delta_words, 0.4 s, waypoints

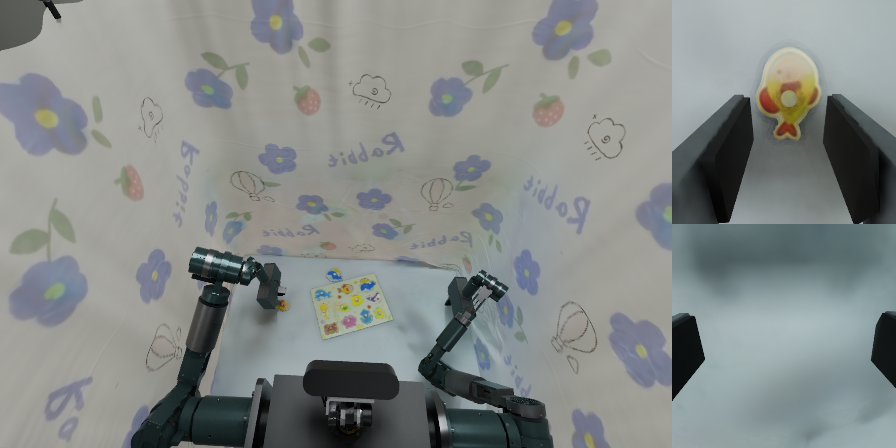R 448 1174 474, -6 100 -4, -4 -4 -100, 80. L -232 1184 542, 17 99 0, -5 1 -100, 33. Camera 1251, 0 79 62, 100 0 0

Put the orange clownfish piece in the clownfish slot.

R left 1 up 2 away 1 tipaway 0 close 1 L right 2 down 46 near 3 tipright 1 open 1
